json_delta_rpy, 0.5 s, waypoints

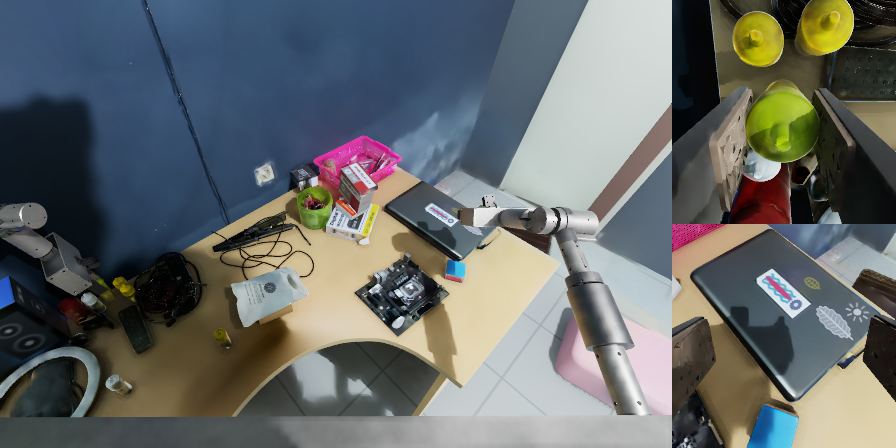R 727 -397 216, 73 0 -68, 0 -100 0, 78. L 567 657 107, 10 -12 -99, -75 -66 0, 28. Base. Camera 83 -1 862, 69 0 -73, 0 -100 0

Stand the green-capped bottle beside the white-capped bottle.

{"left": {"position": {"x": -70.4, "y": -64.4, "z": 97.9}, "rotation": {"roll": -0.1, "pitch": -0.1, "yaw": 17.8}, "grip": 0.23}}
